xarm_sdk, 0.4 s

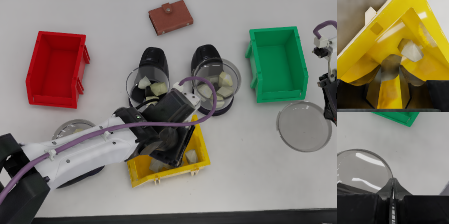R 266 -311 167, 39 16 -91, 41 -91 1, 3. L 211 0 31, 16 -36 -92, -47 -85 25, 29. Camera -1 13 868, 36 0 -93, -1 -100 0
right.set_servo_cartesian([266.4, -311.2, 166.5, 179.3, -24.9, 24.3])
right.set_gripper_position(27)
left.set_servo_cartesian([211.4, 0.1, 31.5, 164.7, -18.0, -24.0])
left.set_gripper_position(292)

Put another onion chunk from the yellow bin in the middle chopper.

right.set_servo_cartesian([266.4, -311.2, 166.6, 179.4, -24.9, 24.3])
right.set_gripper_position(0)
left.set_servo_cartesian([221.6, 6.6, 112.6, 159.6, -27.3, -19.7])
left.set_gripper_position(247)
